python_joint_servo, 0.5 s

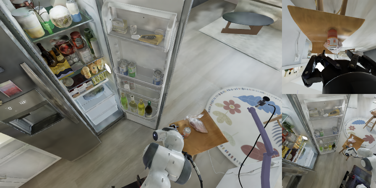R joints -53 50 3 -103 -122 140 146, 398 -594 730, 1 -82 -57, 100 5 -4, 88. Camera 119 -88 1926, 54 -22 -81, -38 -93 0
arm.servo_j([-0.929, 0.870, 0.058, -1.791, -2.132, 2.448, 2.545])
arm.gripper.move(0.088)

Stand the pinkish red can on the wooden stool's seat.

arm.servo_j([-0.938, 0.837, 0.063, -1.833, -2.140, 2.442, 2.584])
